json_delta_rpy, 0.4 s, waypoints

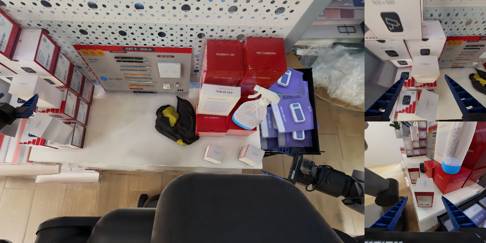R 217 -308 91, 35 86 -37, 93 -38 0, 91. L 352 513 319, 82 0 -57, 0 -100 0, 99. Camera 145 21 838, 28 1 -96, 4 -100 0

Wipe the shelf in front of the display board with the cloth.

{"right": {"position": {"x": 0.1, "y": 0.0, "z": 0.0}, "rotation": {"roll": 0.1, "pitch": 0.0, "yaw": 0.1}, "grip": 0.91}, "left": {"position": {"x": -57.3, "y": -116.1, "z": -60.8}, "rotation": {"roll": -6.5, "pitch": 5.1, "yaw": -15.3}, "grip": 1.00}}
